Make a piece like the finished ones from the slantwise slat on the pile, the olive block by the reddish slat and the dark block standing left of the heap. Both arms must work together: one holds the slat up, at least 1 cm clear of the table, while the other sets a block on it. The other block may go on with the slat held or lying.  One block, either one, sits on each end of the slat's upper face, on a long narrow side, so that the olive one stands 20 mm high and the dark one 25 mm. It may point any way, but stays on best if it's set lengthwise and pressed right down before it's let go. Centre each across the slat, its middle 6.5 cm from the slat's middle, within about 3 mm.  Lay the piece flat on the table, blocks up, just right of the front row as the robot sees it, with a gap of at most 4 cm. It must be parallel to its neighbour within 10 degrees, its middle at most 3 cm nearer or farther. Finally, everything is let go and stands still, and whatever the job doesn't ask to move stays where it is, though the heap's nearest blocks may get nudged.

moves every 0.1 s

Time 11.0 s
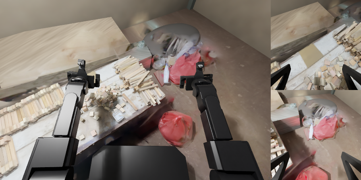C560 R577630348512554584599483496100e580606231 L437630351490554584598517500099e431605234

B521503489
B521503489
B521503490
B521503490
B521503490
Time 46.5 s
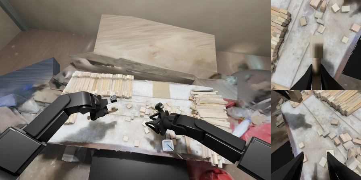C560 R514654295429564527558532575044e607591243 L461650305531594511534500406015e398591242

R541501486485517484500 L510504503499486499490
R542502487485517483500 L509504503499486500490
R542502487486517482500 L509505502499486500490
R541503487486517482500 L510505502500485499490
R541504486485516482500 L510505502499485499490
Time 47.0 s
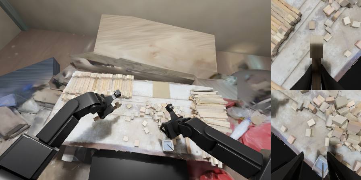C560 R535658288464591521587525543044e611589235 L466651309527594520557500418015e406598238

R542504488486517482500 L510504502499486499490
R542505489486517482500 L509504504499486500490
R540506487485517482500 L509504502499485500490
R532513491489513486500 L509505502499485500490
R521521495492509490500 L510505501499486499490
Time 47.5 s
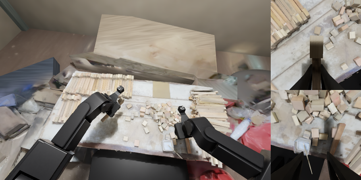C560 R553662282494600505599505516044e611589234 L471652313522594526575501433015e416603235

R512531499495506494500 L509505502499486499490
R505537501498502498500 L508506501498485499490
R503532498 L508508501498485500490
R505524498 L508509501498485500490
R503512500 L505508497498492500490
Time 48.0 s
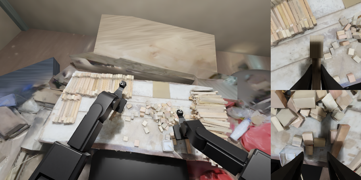C560 R557676282500600501599500511044e606593235 L477650318516593533589501455015e428608234

R501505500 L500511493497498500490
L493511492496499501490
L492511493496499501490
L493509494497499501490
L493509494498499502490
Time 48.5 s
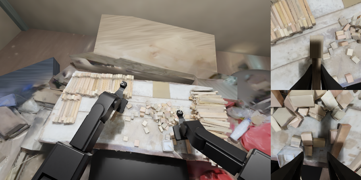C560 R557677282500600500599500510044e605594235 L478651317516593532590500456015e430608233

L494507495
L496505496
L498502499
hold
hold
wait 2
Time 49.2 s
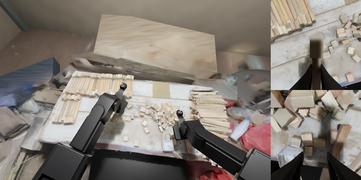C560 R557677282500600500599500510044e605594235 L477653316515594531590500456015e430608233

R502506500501501500473
R504512499501502500473
R505514495499502499484
R505509495
R505507496
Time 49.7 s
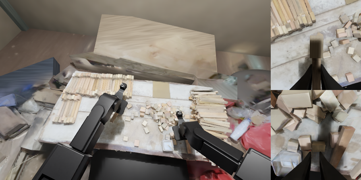C560 R557681282500600501600500509015e604595235 L477653316515594531590500456015e430608232

R504508496
R505509496499502500500
R504509495
R505508495499502499500
R504508495
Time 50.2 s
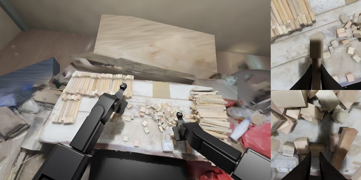C560 R558684282500600501600499508015e603595235 L477653316515594531590500456015e430608233

R503505496
R502502496
R502501496
R502501497
R502501497
R502501497
R501500497
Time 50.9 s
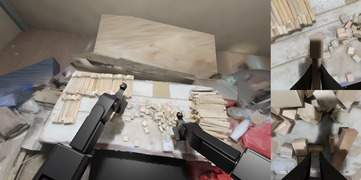C560 R559685282501600501600499507015e602596235 L477653316515594531590500456015e430608232

R501501497
R501501496
R501501497
R500500497
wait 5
R500501500
R501503500
